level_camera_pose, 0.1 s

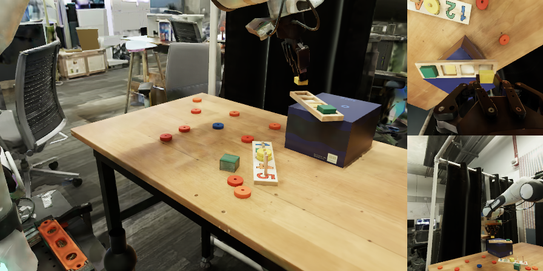R 265 205 894, 30 95 3, -9 0 100, 31. Camera 397, 0 40 92, 100 0 0
R566551474530595503491500600031

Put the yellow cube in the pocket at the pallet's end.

R569553476528596503489500599000
